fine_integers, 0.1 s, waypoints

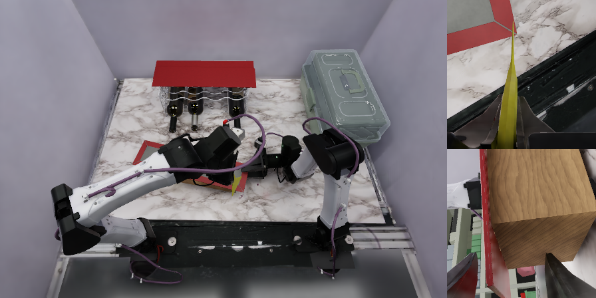R 240 -42 59, -1 100 -10, -5 -10 -99, 46. L 156 17 205, 32 -47 -82, -45 -84 31, 7. Camera -110 43 852, 49 -1 -87, -1 -100 0
23990,-4229,5917,-16687,299,481,4609,15611,1732,20469,26057,-5333,5881,723

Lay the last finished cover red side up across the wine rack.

24199,-4238,6394,-16644,159,201,4699,15611,1732,20468,26102,-5402,5739,0
